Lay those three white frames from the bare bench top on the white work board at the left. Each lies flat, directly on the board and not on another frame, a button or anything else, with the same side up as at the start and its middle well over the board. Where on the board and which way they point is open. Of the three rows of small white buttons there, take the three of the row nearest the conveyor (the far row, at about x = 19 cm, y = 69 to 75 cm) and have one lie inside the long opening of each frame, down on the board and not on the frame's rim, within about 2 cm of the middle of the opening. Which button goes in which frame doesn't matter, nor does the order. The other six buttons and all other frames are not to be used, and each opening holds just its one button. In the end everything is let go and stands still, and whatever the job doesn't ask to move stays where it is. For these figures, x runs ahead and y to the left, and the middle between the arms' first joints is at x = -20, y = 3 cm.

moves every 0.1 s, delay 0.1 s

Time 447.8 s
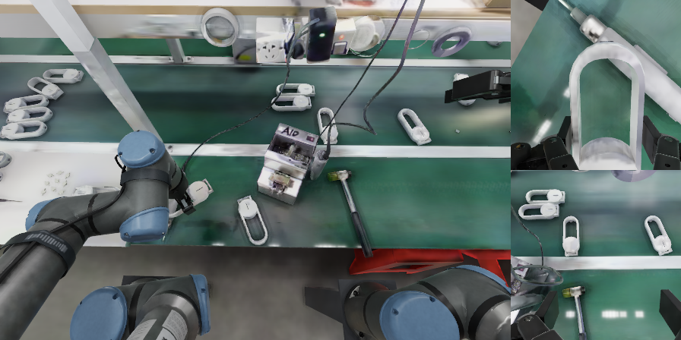C565 R594583324500587550600500499087 L439674305500600500451500587061

L422503486500523500490
L422504485500523500490
L422506485500523500490
L422507486500522500490
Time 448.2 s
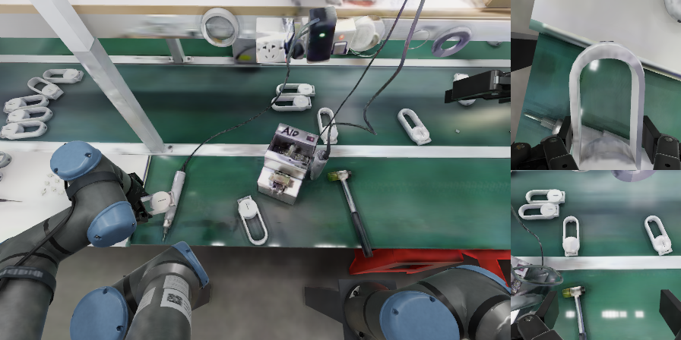C565 R594583324500587550600500499087 L411675300500600500478500598061

L422509486500520500490
L422509486500518500490
L427509487500511500490
L431509488500506500490
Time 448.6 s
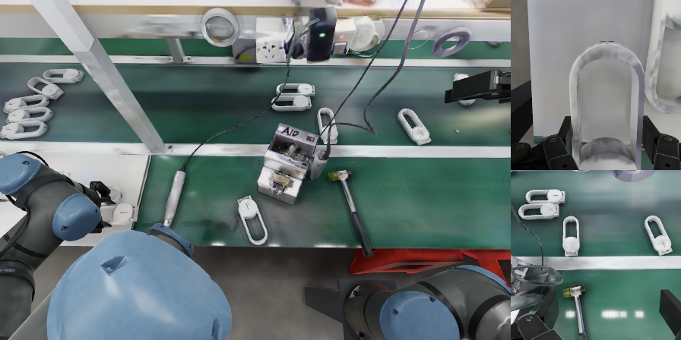C565 R594583324500587550600500499087 L383678295500600500501500600061

L449508491
L464506493
L484503497
L493501499
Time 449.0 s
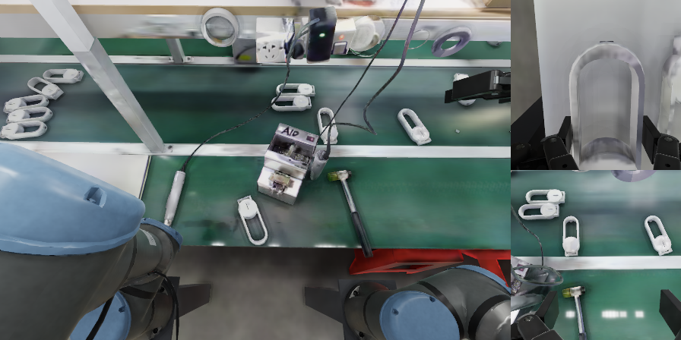C565 R594583324500587550600500499087 L369680292500600500502500600061

hold
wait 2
L499504500
L499510500
L500514500
